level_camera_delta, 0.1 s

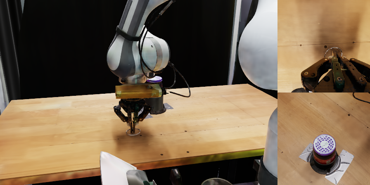R -24 417 798, -1 100 -1, -99 -1 -12, 0. Camera 435, 0 34 94, 100 1 0

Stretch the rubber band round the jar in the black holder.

R503511502501500499499
